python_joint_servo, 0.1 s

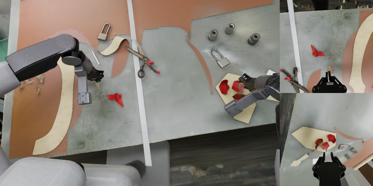R joints 138 93 -135 -88 -16 -42 67, 413 -520 86, 36 0 -93, 71 65 27, 24. L joints -120 22 130 -86 -18 -32 -64, 437 97 82, 1 0 -100, -14 99 0, 3. Camera 148 -206 852, 28 14 -95, 4 -99 -13
right.servo_j([2.400, 1.618, -2.352, -1.544, -0.280, -0.725, 1.168])
right.gripper.move(0.024)
left.servo_j([-2.090, 0.381, 2.265, -1.506, -0.306, -0.554, -1.121])
left.gripper.move(0.003)

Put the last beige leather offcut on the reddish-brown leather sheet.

right.gripper.move(0.028)
left.servo_j([-2.091, 0.383, 2.266, -1.508, -0.306, -0.557, -1.122])
left.gripper.move(0.000)
